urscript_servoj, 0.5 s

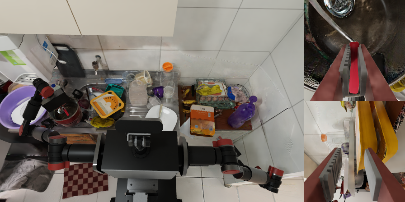R joints 83 -31 -143 -49 35 -81 114, 212 -526 87, 85 52 -1, -1 1 -100, 24. L joints -119 -38 99 -122 -71 127 -81, 330 538 290, 0 0 -100, 67 -74 0, 7. Camera -166 -41 1321, 48 0 -88, 2 -100 1
servoj([1.4472, -0.5361, -2.4994, -0.8524, 0.6168, -1.4062, 1.9941]) # right
rq_move(167) # right
servoj([-2.0726, -0.6636, 1.7280, -2.1345, -1.2405, 2.2150, -1.4180]) # left
rq_move(230) # left

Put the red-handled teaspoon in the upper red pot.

rq_move(170) # right
servoj([-1.9642, -0.6679, 1.7006, -2.1543, -1.1746, 2.1580, -1.3763]) # left
rq_move(255) # left
